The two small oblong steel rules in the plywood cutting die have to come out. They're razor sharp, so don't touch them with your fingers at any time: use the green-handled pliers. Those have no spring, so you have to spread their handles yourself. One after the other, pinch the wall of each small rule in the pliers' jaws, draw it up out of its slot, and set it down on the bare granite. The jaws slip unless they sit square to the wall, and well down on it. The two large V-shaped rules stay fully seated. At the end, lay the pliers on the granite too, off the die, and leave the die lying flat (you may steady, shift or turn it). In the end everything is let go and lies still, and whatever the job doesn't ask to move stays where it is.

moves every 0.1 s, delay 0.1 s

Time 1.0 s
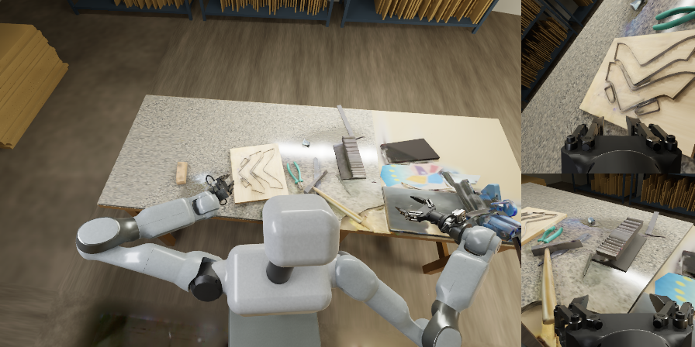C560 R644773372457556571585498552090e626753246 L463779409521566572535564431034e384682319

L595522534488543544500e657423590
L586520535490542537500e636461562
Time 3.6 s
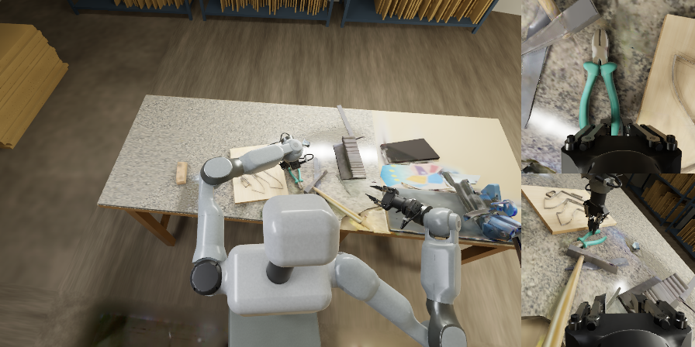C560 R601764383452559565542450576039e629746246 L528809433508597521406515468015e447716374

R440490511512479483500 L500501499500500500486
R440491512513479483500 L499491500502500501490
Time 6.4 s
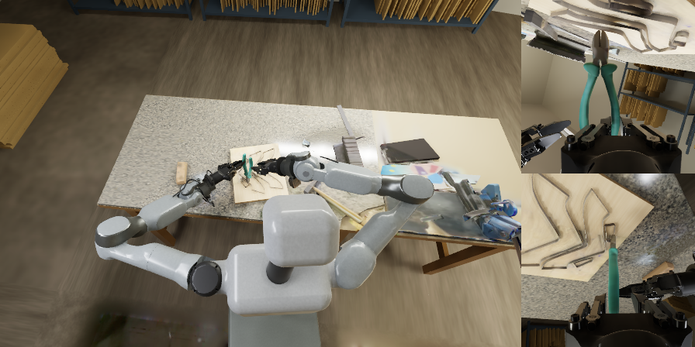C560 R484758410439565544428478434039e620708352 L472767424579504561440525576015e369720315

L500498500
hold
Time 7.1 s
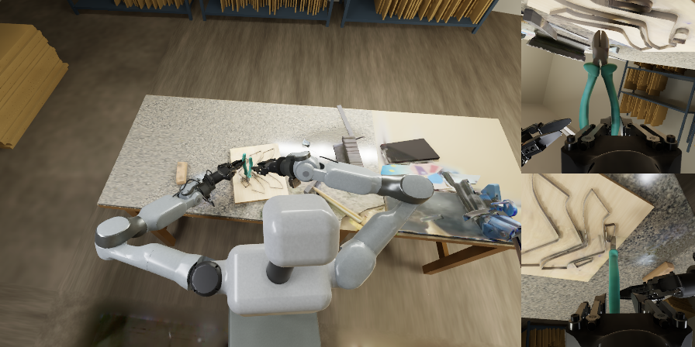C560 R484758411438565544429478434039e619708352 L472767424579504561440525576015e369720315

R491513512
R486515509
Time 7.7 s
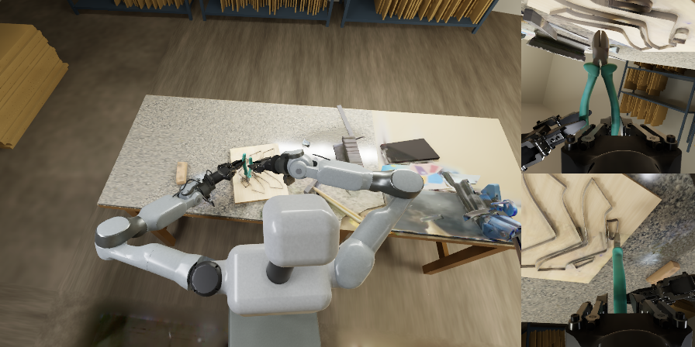C560 R479765417439565544428477435023e614709357 L472767424579504561440525576015e369720315

R499500500500500500478
R500499501500500501483
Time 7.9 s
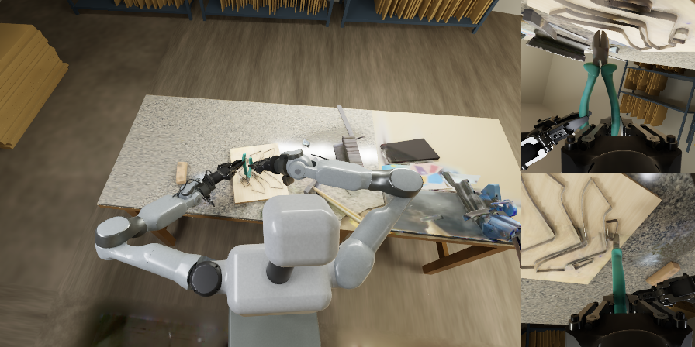C560 R478765416439566544428477434018e614708357 L472767424579504561440525576015e369720315

R500499500500500501483
R500499500500500500483
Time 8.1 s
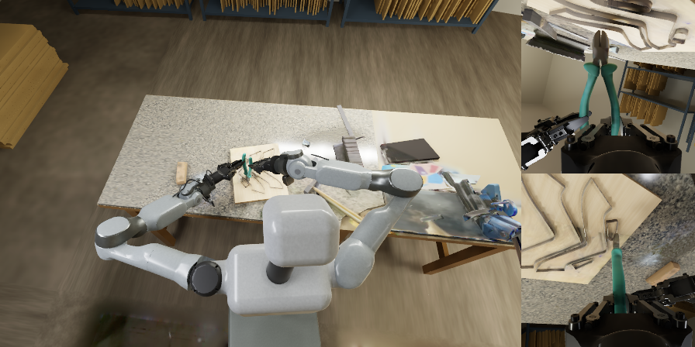C560 R478765416438565544428477434018e614708357 L472767424579504561440525576015e369720315

hold
hold
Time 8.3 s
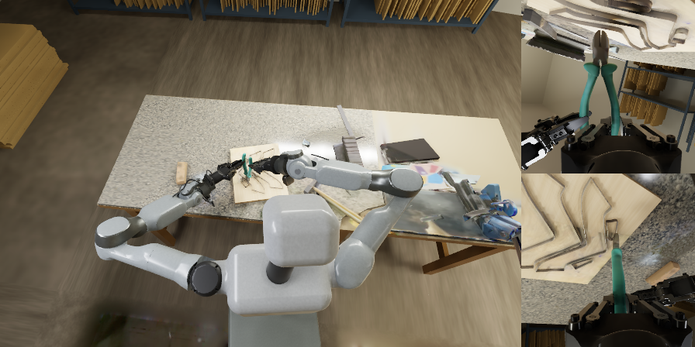C560 R478765416438565544428477434018e614708357 L472767424579504561440525576015e369720315

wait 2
R503503497503501504490 L500503500
R506506493507502507490 L499506500499500499490
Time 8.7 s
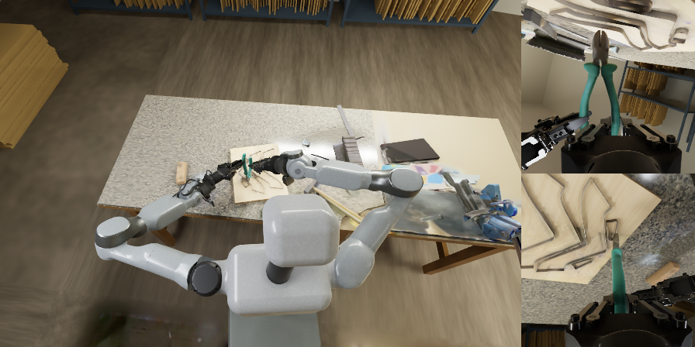C560 R478764416437563546429477434018e615709356 L472766424579503561440525576015e369720315

R514516483513505513490 L499514499497500497490
R519522476518507518490 L498519499496499496490
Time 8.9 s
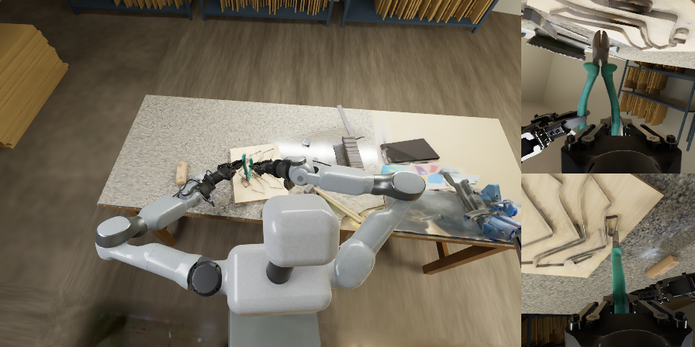C560 R479765415434551554429478433018e620715353 L472767424579502561441527576015e369720316

R521528473514506517490 L498522498496499498490
R517529477510505513490 L497519499497499499490e500511500
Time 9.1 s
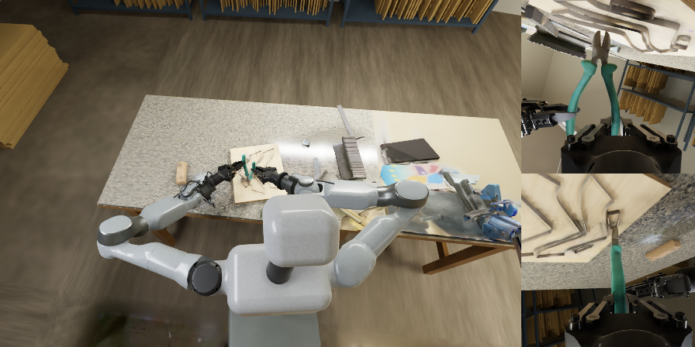C560 R483768410431534563429478434018e625722348 L472771423579502561441530575015e369722317

R509525486504502506490 L496517501e500512500
R504523492 L496516501
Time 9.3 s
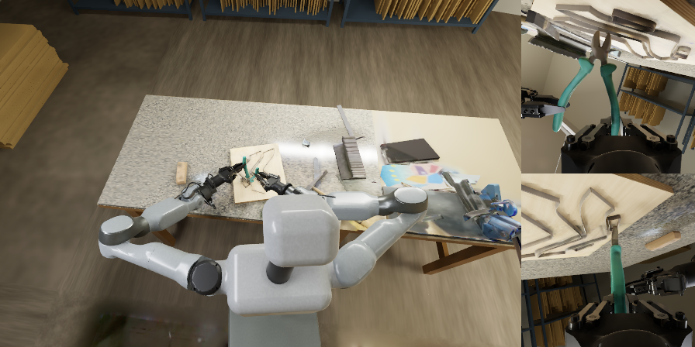C560 R485773407430527566429477434018e626727346 L472775422579503561441531575015e369724317

R502515498 L496511503
R501513500 L498509503
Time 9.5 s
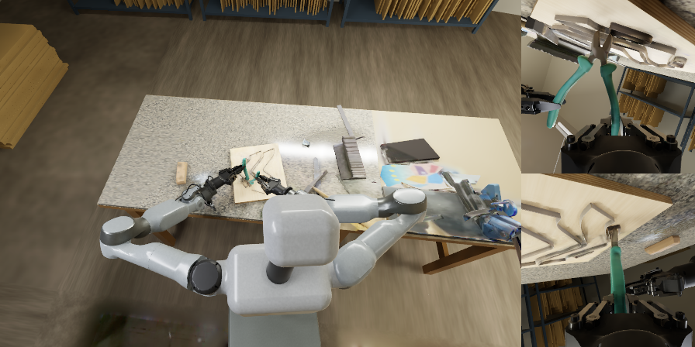C560 R485775407430528566429477434018e627728346 L472777423579502561441531575015e369725318

R498508503495499496490 L501504499504501504490
R495504507491498492490 L505499495508502508490e498505495
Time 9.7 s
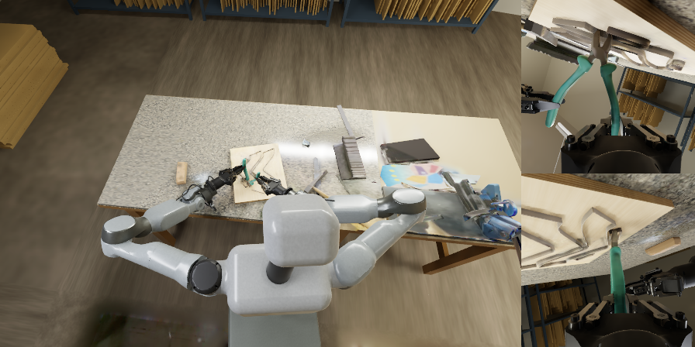C560 R485777407430531564429476434018e626728347 L472778423579503561441528575015e370725318

R492497511490497490490 L508495493510503510490e498504493
R491496512490496489490 L509495492510503510490
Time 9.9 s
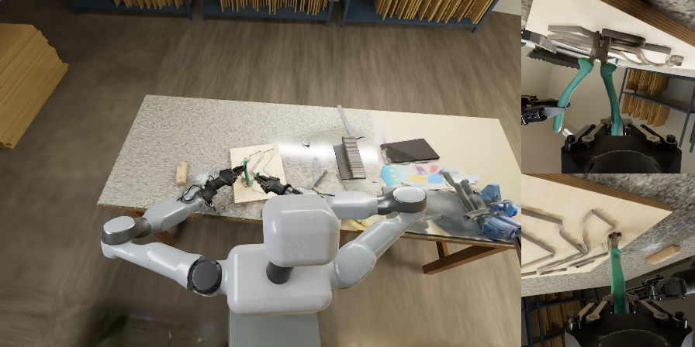C560 R484777409431540560428475435018e625724348 L473777421580504560441518579015e369726317

R492496511492497490490 L510496491509503509490
R492497510493497491490 L510497491508503507490
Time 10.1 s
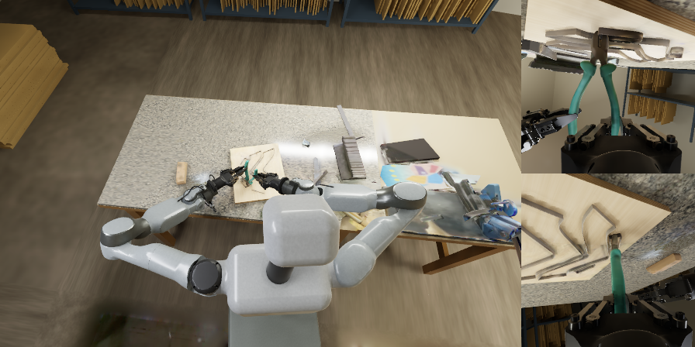C560 R482776411433549555428476435018e622720351 L475776420581505558441508581015e369726317

R494499507496498495490 L507499493504502504490
R496500505 L505500494e499506495
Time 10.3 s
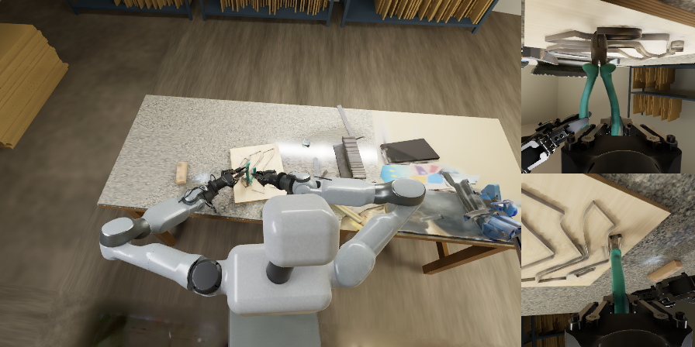C560 R481776412434554552428477434018e621718353 L476776419581506558442503581014e369726316

R498501502 L505500495e499507495
L505499495
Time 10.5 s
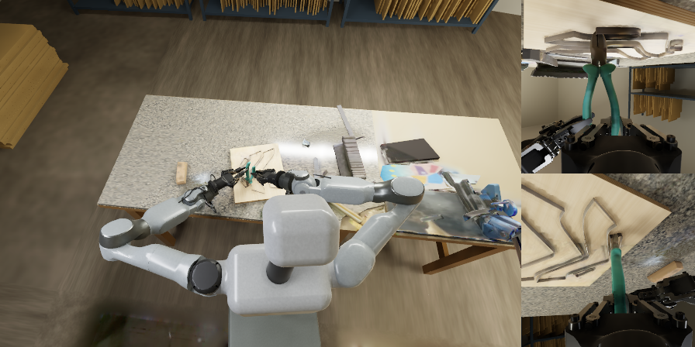C560 R481776412434554552429477434018e620718353 L475776419581506558442503581014e369726315

R500500501 L505498495
R500498501 L505497495
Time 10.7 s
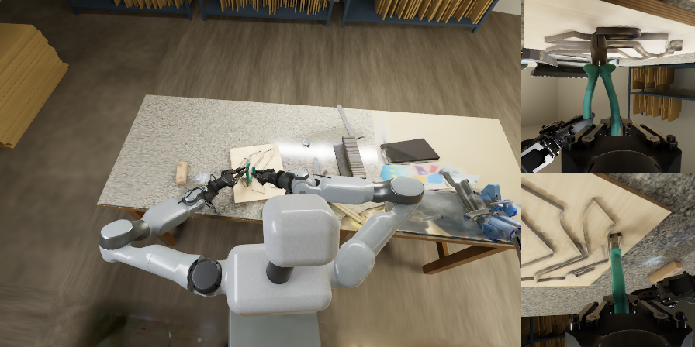C560 R481776412434554552429477434018e620718353 L475776419581506558441503581014e368727315

R500495501 L505493495
R500491501 L505489496
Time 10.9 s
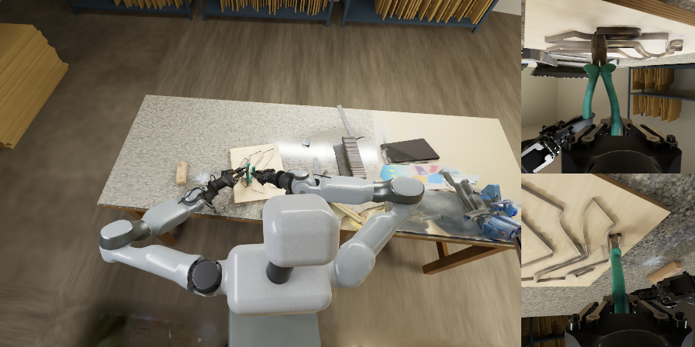C560 R481775412434555552429477434018e620717353 L476776419581507558442503581014e368727314

R500485502 L505484497
R500481503 L505479497
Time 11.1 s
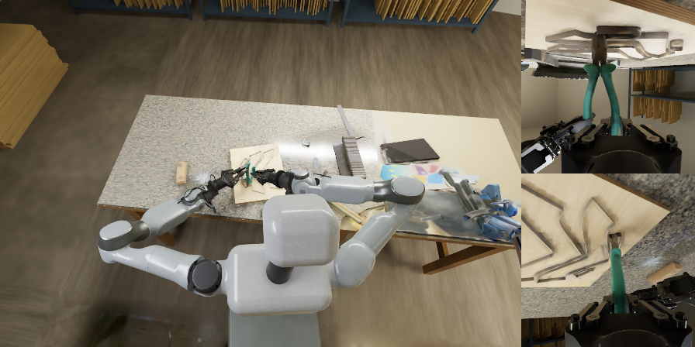C560 R481774412434555551428476434018e620717353 L476775418581508558442504581014e368726313

R500481503 L505479497
R500484502 L505482497
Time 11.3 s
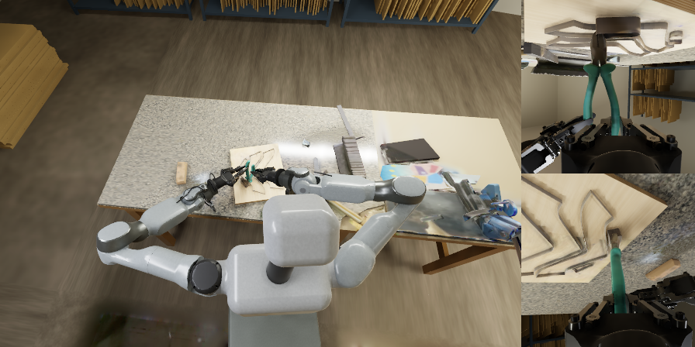C560 R480770412434554552429477434018e620716353 L475771419581507558441503581014e368726312

R501491501 L506490496
R501496501 L506494496
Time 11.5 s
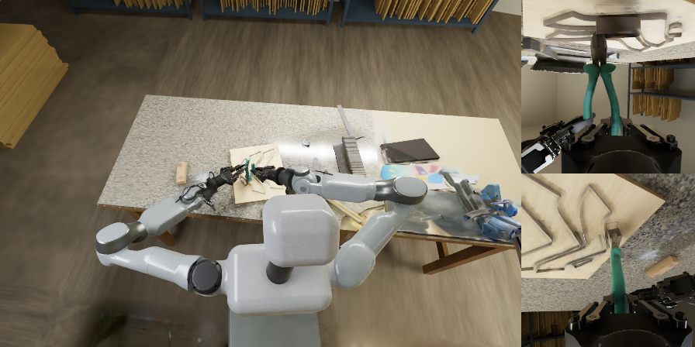C560 R480768412434554552429477434018e620715353 L475769419581507558441503581014e367725312

L506497495
L505498495
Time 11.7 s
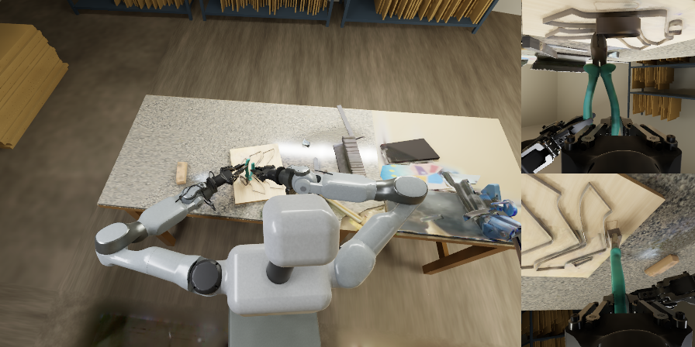C560 R480768412434554552429477434018e620715353 L475769419581507558441503581014e367725311

L505498495
L505498496
L505498496
L505498496
L505498496
L505498496
L505498496
L505498496
L505498496
L505498497
L505498497
R489499496 L493498492
R477499492 L481498487
R459500485 L463499481
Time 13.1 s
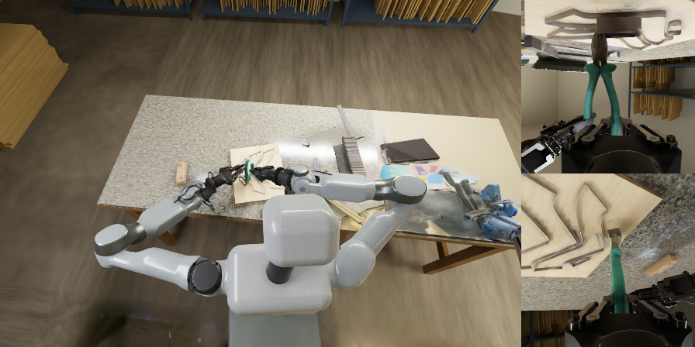C560 R476768411434554552429476434018e616714356 L471768417581506558442503581014e366725307

R448501481 L452500477
R448509481 L452508478500500500490
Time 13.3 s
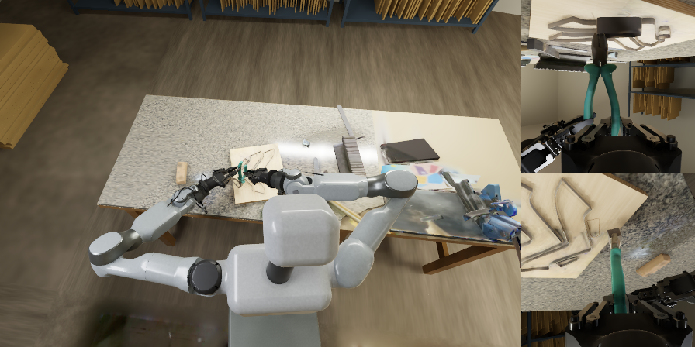C560 R466768406434554552429476434018e608714362 L462768413581506558442503581014e365726299

R454516484 L457515482
R474522491 L477522489
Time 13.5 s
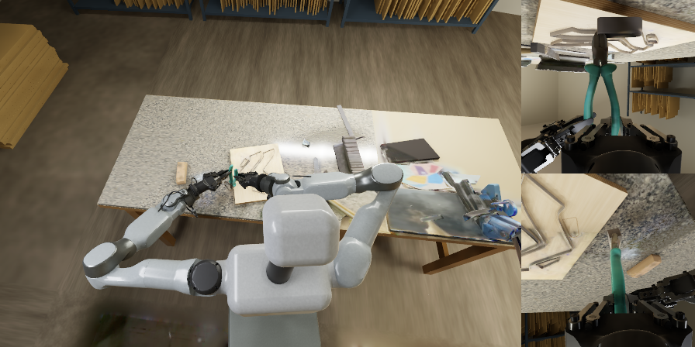C560 R457770403434554552429476434018e600714368 L453770410581506558442503581014e364726293

R490524498 L493524495
R499518501 L502517498
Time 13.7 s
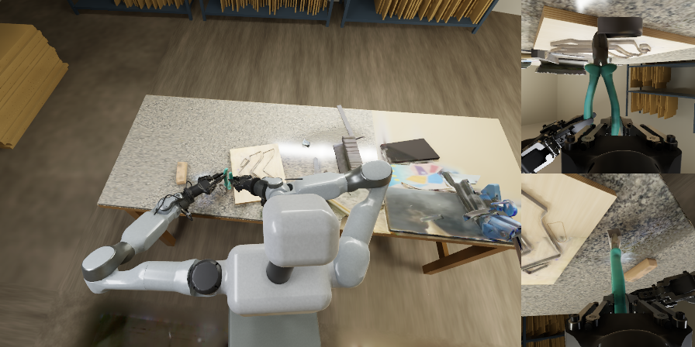C560 R455774403434554552429477434018e596716370 L450774409581506559441503581014e364726292

R500509501 L502509498
R503503498503501503490 L498504502498500497490
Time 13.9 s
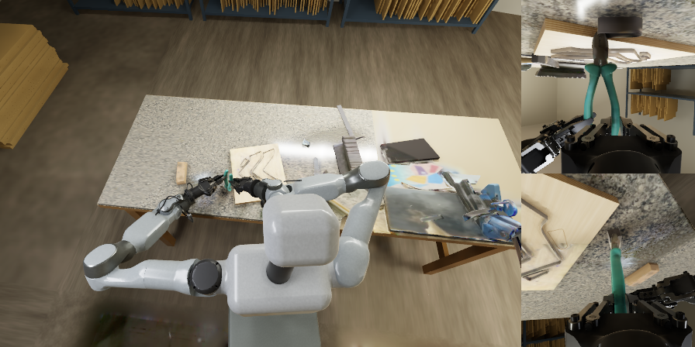C560 R455776402434554552429477434018e596717371 L450776409581506558441503581014e364726293

R506503495506501506490 L494503506495499494490
R509506490507502507490 L491506508491498492490
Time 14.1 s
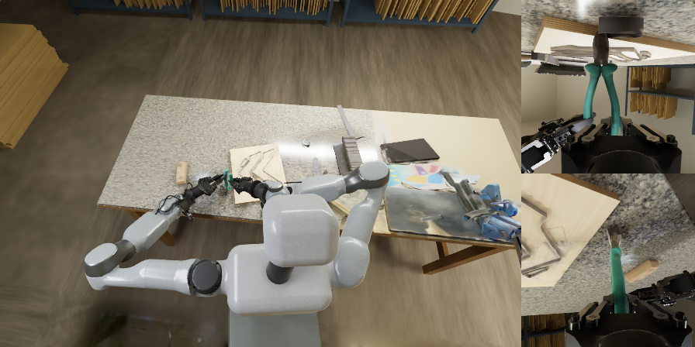C560 R455775402432548556429477433018e597719370 L450776409581504558442508581014e364726295

R510507488508503508490 L487507510490496491490
R508498490504502505490 L488496508494496495490
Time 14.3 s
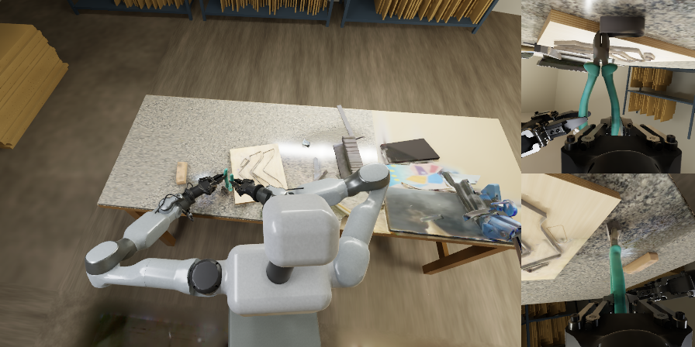C560 R457774401431539561429478433018e598722370 L449776411581502559442518579014e364726295

R505488494 L492485504497498500490
R510480519500496501490 L497478525499493500490
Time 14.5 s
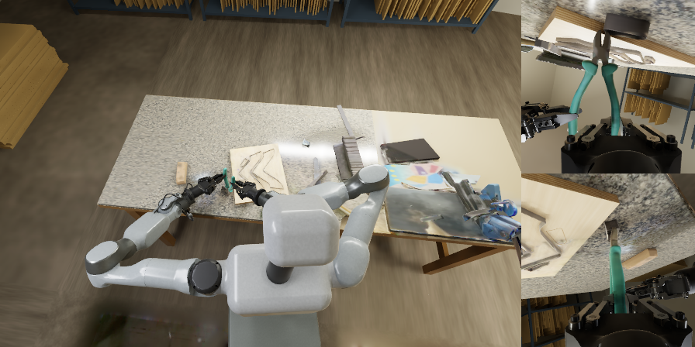C560 R458773399430539561429476434018e600722369 L449774410581504559442521579014e364726295

R518483540502493502490 L502480546499489498490
R528491559503492503490 L510491556498488497490
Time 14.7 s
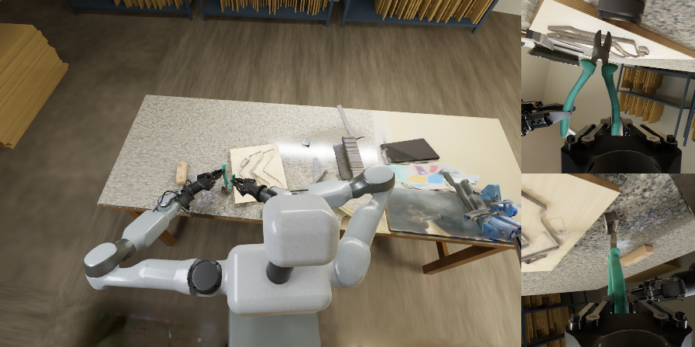C560 R460769406426537556434476429018e606721365 L450770419576503565436522574014e365726298

R530498565503491503490 L511498560497487497490
R532503569502492503490 L511503562497487497490
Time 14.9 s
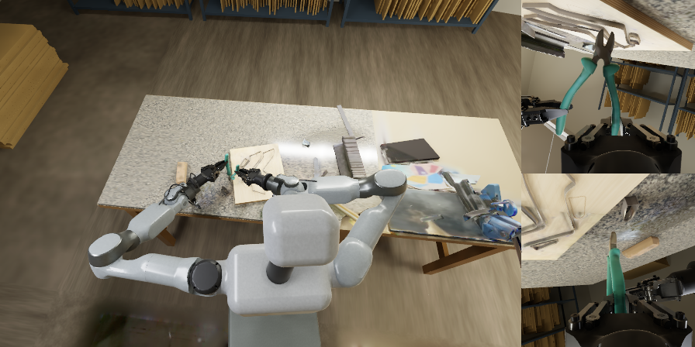C560 R465768417421534551441477423018e612720361 L453769431570503571430525567014e366726307

R531503569502492503490 L511503561498487497490
R530505566502492503490 L509504557498487497490
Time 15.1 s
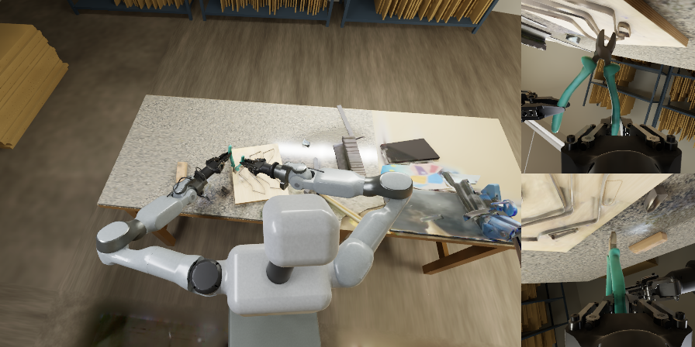C560 R470768430416531545447476418018e614721359 L456769443564502577426528560014e370726318

R528506562502493503490 L507505553498488497490
R519513542501497501490 L502511534499492499490
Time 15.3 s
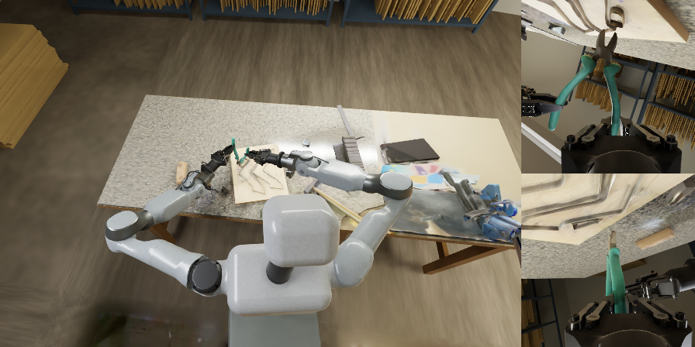C560 R475769440412528539454476415018e614722359 L460770453557502582422531554014e373727326

R510518524 L497517517499496500490
R505516510 L491513508
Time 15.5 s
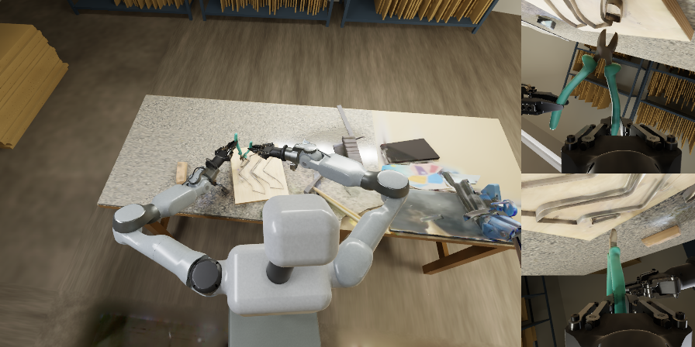C560 R476771445412528539455476414018e612723361 L461773456556502583421532552014e375728331

R505509507 L491506505
R505504505 L492502504
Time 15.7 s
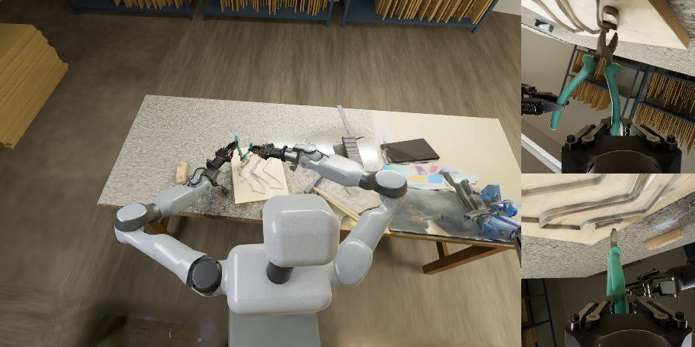C560 R476772445412528539455476414018e612724361 L461774456556503583421532552014e376728331

R506504505 L492502504
R506504505 L492502504
R505504505 L492501504
R505503504 L492501503
R505503504 L493501503
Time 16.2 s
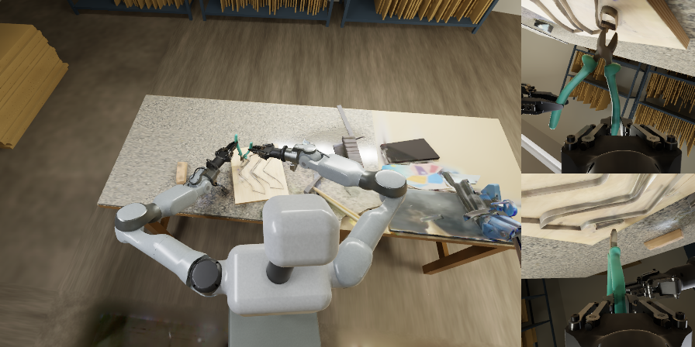C560 R476773445412528539455476414018e612724361 L461774457556503583421532552014e376728331

R504502504 L494501503
R504502504 L495501502
